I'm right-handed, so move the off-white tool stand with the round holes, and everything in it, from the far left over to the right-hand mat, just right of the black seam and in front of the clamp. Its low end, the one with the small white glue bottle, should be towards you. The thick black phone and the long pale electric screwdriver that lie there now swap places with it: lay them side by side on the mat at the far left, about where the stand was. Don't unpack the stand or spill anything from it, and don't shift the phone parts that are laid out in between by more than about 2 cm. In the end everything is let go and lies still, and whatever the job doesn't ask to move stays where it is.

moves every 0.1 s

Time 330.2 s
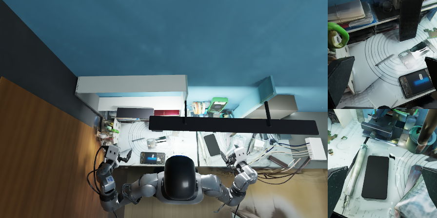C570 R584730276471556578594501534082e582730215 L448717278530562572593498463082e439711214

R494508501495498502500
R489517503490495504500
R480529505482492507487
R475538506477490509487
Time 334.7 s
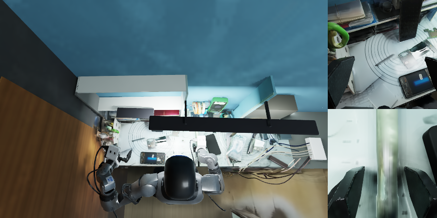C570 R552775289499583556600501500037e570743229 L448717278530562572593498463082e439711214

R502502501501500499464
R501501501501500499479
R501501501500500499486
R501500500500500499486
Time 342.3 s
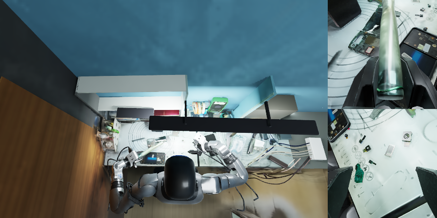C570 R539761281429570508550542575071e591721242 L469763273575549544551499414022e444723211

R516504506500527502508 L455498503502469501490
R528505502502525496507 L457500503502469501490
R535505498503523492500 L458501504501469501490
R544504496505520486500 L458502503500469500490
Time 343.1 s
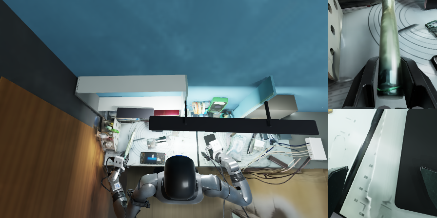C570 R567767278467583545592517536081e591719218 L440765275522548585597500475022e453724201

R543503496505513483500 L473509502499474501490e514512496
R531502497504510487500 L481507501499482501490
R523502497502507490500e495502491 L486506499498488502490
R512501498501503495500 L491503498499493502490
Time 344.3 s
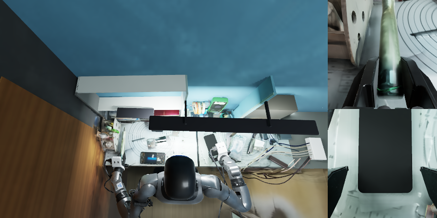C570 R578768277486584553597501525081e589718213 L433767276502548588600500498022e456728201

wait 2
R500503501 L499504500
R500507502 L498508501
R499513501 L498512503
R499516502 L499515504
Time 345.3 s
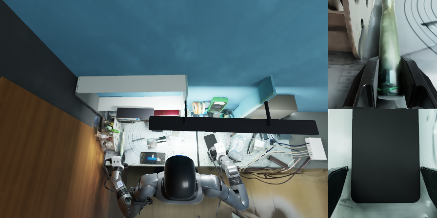C570 R578774278486584553597501525081e588721214 L430774277501549587600501498022e456732204

R499504500 L502503502
R499502500 L503502501
R499501500499500500474 L503502500500500500514
R499501500499500500474 L503502501500500500508
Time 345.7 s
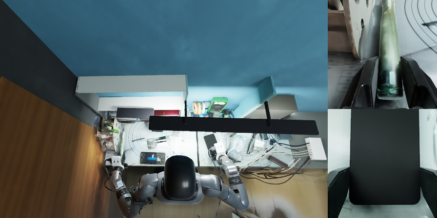C570 R578775278486584553597500525070e588721214 L430774277501548588600501498024e456732204

R499501499499500500485 L503502501
R499501499499500501485 L503502501
R499501499499500501485 L502501500
hold
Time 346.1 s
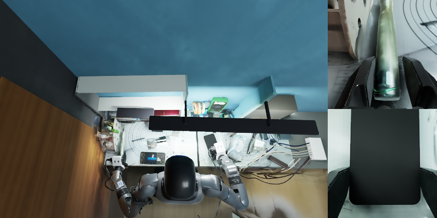C570 R578775279486584553597500525071e588722215 L431774277501548588600501498030e456732204

hold
hold
hold
R500496497502500500490 L500496498
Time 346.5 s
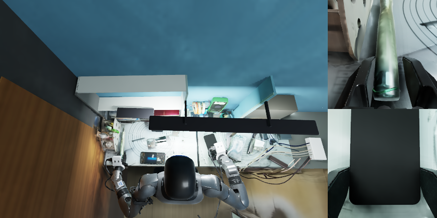C570 R578775279486584553597501525071e588722215 L431774277501548588600501498030e456732204

R499491494505500501490 L500492496
R499479492512500502490 L498482493500500500507
R500469493518499503490 L496474492501500499507
R505461496523499502490 L490467496504501499517
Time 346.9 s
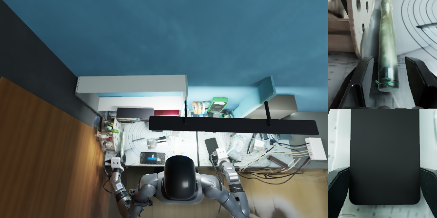C570 R578771271483579559597504523071e584717205 L431769274502549587600501498039e456728201

R508459497524498501490 L484465500507501499514
R513460493523497501490 L478466503509502499522
R516461490522497500490 L474467503510502499516
R520462485521497500490 L471468507511501500521
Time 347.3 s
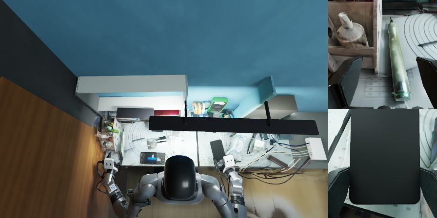C570 R582760266479563575597505523071e576711194 L424758275506540591600500494066e453726202

R520462481521497500490 L471469510511501500514
R522462478521497501490 L475476514508500500512
R522462477521498501490 L477482515506499500506
R522462476520498501490 L483488515503499499505
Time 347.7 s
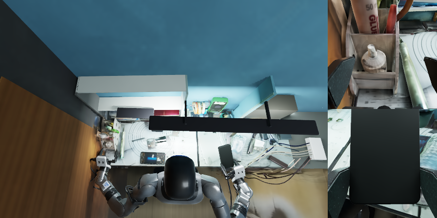C570 R589749258474544586596504527071e570710190 L418751281508532594600501491080e448726207

R522464474519499501490 L485492514
R520468477516500501490 L486495512
R518472480514500500490 L483496510501495500500
R514478485511500499490 L481498507500493500500
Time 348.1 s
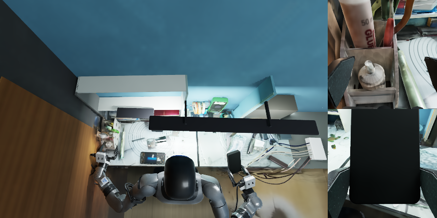C570 R594740251471527592596504529071e569711190 L419750285514530594599500486081e446726211

R511483489508501499490 L480498505500492500500
R500500500500500500490 L500500500500500500500
R500500500500500500490 L500500500
L499501497
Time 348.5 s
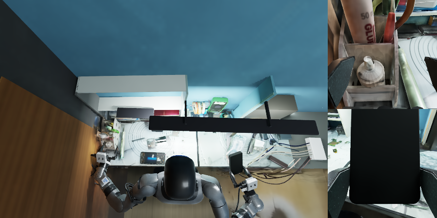C570 R595739250470524592595505529071e569712190 L419751285513531594599499486081e446727211

R502497498 L499498501
R502497498 L498498501
R502496499 L498497501
R502496499 L498498497499499501500
R502496499 L499498494498498501500
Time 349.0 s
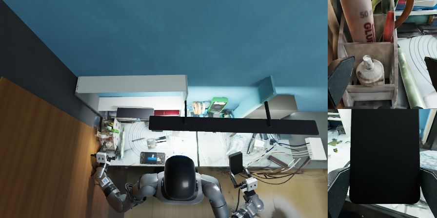C570 R595739250470524592595505530071e569712190 L419751284513532594599499486081e446726210

R502496499 L501499488495495502493
R501497499 L502500484494493503493
L503502489491495503472
L503504497490498502475
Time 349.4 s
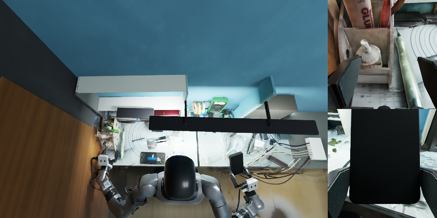C570 R595738250470524592595504530071e569712190 L420753279507542591600501492059e448723205

L502506501488499502467
L501507502489499501478
L501506502491499501476
L500505501492499501486
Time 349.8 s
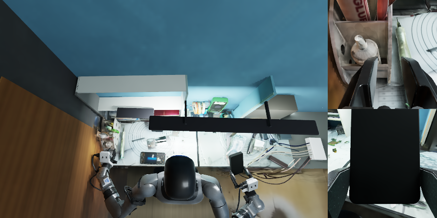C570 R595738250470524592595504530071e569712190 L421755280506553584600502492024e446720206

L500504500494499500488
L500503500495499500493
hold
hold
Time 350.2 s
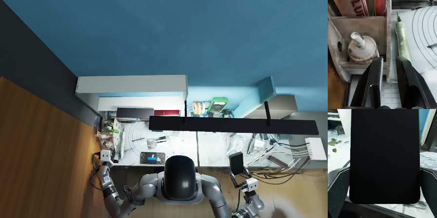C570 R595738250470524592595504530071e569712190 L421757280505558582600502492014e445718207

hold
hold
hold
hold
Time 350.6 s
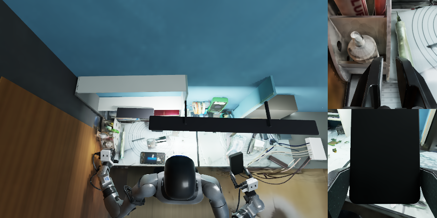C570 R595738250471524592595504529071e569712190 L421757280505558581600501492014e445718207

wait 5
L500502503
L500504506
L502509511
L503513514
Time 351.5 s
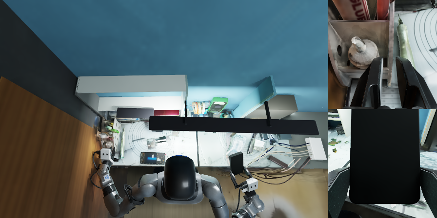C570 R595738250471524593595504529071e569712190 L421757282505557582600501493014e444719208

L503513514
L502513512
L502512509
L502510508
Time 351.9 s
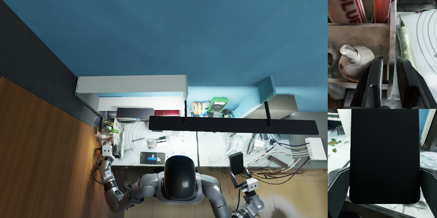C570 R595738250471524593595504529071e569712190 L421761288505557582600501493014e443722213

L502507506
L502505505
L502503503500501500486
L501502502500501500486
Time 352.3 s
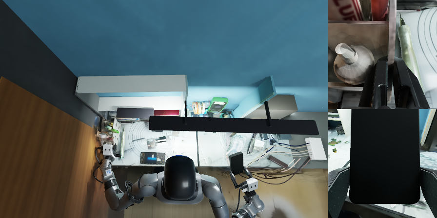C570 R595738250471524593595504529071e569712190 L422762289505558581600500493005e442723214

hold
hold
L501501501
L502501501
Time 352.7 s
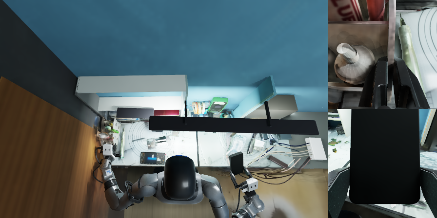C570 R595738250471524593595504529071e569712190 L421762289505558581600500493005e442723214

L502501501
L502501501
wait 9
L502499501
L503497501501500500496
L506495499502499500496
L509494497503499500496
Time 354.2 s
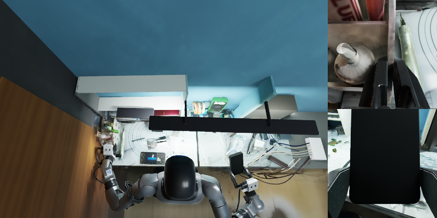C570 R595738250471524593595504529071e569712190 L422762289504558582600501494005e443723214

L512494494503499500496
L515493495503498500496
L517493497503498499496
L518493499503499500496
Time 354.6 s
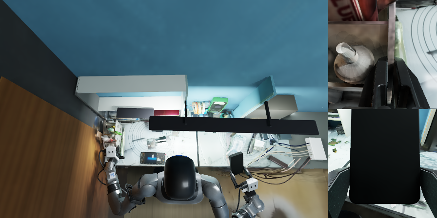C570 R595738250471524593595504529071e569712190 L426762286501557582600501498005e445723209

L515493501
L514493503503500500496
L511491504503500500496
L508490504503500500496
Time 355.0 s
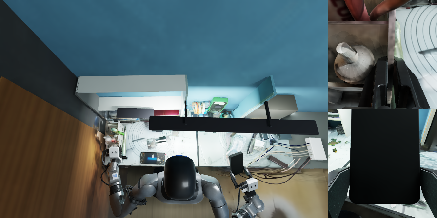C570 R595738250471524593595504529071e569712190 L430762285500558582600501499005e447723207

L506483503503501500496
L503476502504501500496
L502470501504502500496
L502467503506503501496
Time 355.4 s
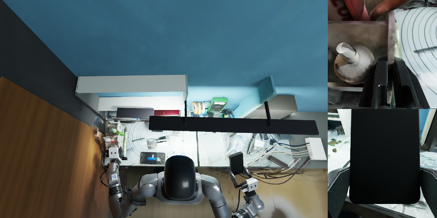C570 R595738250471524593595504529071e569712190 L431758283500559581600500500005e447720205

L503472503506503501496
L503478503505503501496
L502484504505502501496
L501488505504501501496
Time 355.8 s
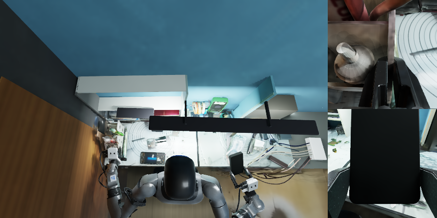C570 R595738250471524593595504529071e569712190 L431754283502559581600500498005e446718204

L501490505505501501496
L501490505504501501496
L500490505505501501496
L500490505505501502496
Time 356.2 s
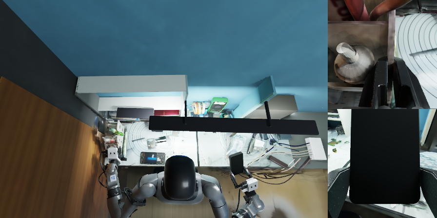C570 R595738250471524593595504529071e569712190 L431754283502558581600500498005e446718204

L500491505504501501496
L500494503
L500498501
hold
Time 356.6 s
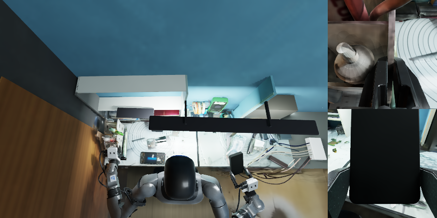C570 R595738250471524593595504529071e569712190 L431752284502556583600501497005e446718204

hold
hold
hold
R501500499 L505500497500502500496
R502500498 L511501493500504500496
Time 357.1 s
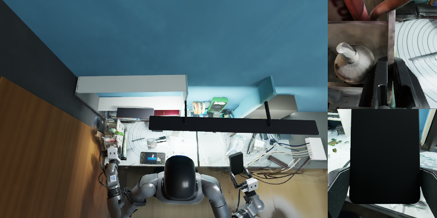C570 R596738250471524592595504529071e569712190 L432752283503555583600501496005e447718204

R503500497501501500490 L514501491500506500496
R504499498 L515501492500507501496
R504498499 L515501492500507501496
R503498499501501499490 L516502491500508500496
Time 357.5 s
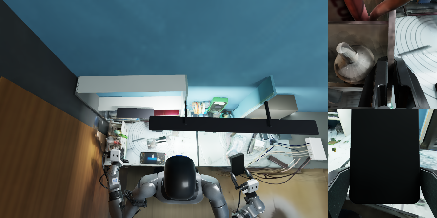C570 R596739249471524593596504529071e569712190 L437751281508555583599501489005e449717201

R503498499 L516502491500508500496
R503498499 L516502491499508500496
R503499499e504494500 L516502491499507500496
R502498500e504494500 L517502490499507500496
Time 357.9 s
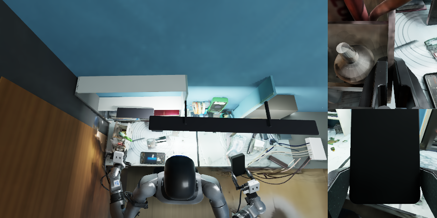C570 R597738248471524593596502529071e569712190 L442751278516555582598501479005e451715199

R501499500 L512502493500505500496
R502500499502502500490 L513503493499506500496
R503500498 L514503492499508500496
R503500498 L516503490499509499496
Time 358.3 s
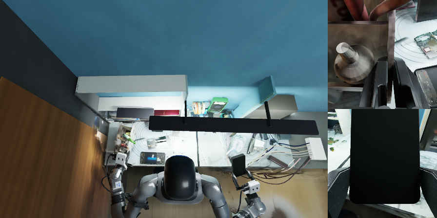C570 R598738248473524593596502528071e570711190 L446751276521555581596502473005e452715197

R503499499 L517503490499509499496
R502499499 L516503491499509499496
R503499499501501500490 L518503491499510499496
R504498499e504495501 L518503491499511499496
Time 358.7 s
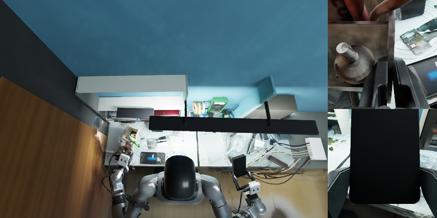C570 R599738247474523594596502527071e570711190 L452751273532555577592502460005e453714196

R504498498e504495501 L519503491499511499496
R503499498501501500490 L517503491499511499496
R502500499 L518503492499511499496
L518504493499512499496
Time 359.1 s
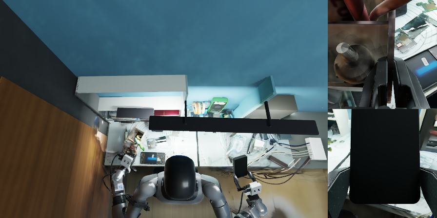C570 R599738246474523594596501526071e571710191 L458751272542554573586503448005e453713196

L519504493498512499496
L518504493498511499496
L518503495498510499496
L519503496498510498496
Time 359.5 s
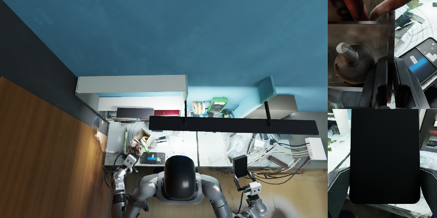C570 R600738246474523594597501526071e571710191 L462752270550555567579503439005e452713197

Re504494500 L521503497499510498496
Re504494501 L521503497499510498496
L517503497499508498496
L517502498498507498496
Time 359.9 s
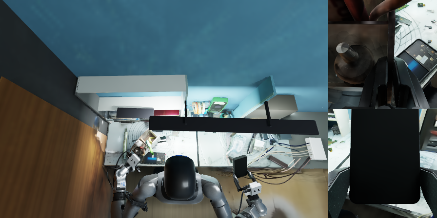C570 R599738246474522594596501526071e571709191 L469752270558555560570503429005e449713199

L517503500498507499496
L520503500498508499496
L519504499498508498496
L519504499497508498496
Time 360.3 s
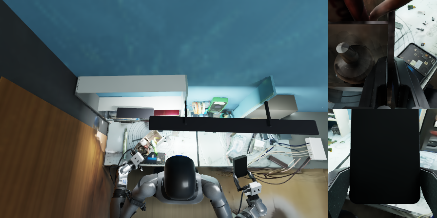C570 R599738246474522594596501526071e571709191 L474752271563555555563504423005e447714202

L514504498497505498496
L514504499497505499496
L515503500498505499496
L519503501497508499496
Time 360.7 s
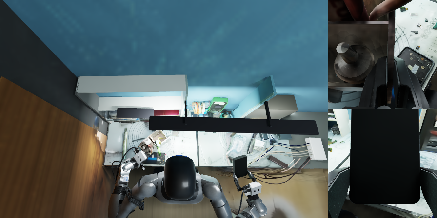C570 R599738246474522594596501526071e572709191 L478752272567555549557504418005e445715205

Re504494501 L519503501497508498496e490500517
Re504494501 L519504500497507498496
L516504499497505497496
L515503501497505498496
